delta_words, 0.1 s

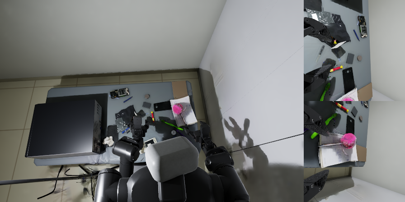R 262 1162 320, -17 59 79, 98 0 21, 92. L -102 1138 328, -2 71 71, 100 2 1, 68. Camera 1274, -2 92 38, 100 2 0

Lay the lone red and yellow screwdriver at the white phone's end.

L right 36 up 1 away 16 tipnear 3 ccw 2 tipright 1 close 8
